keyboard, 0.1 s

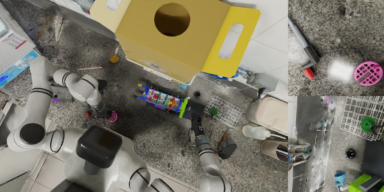R 240 795 -7, 0 71 70, -10 70 -71, 0. L -202 853 -19, -1 94 -34, 100 0 -2, 12. Camera 933, 0 99 11, 100 0 0

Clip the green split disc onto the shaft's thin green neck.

R> d3 f3 s5 i2 q1 l4 L> x1
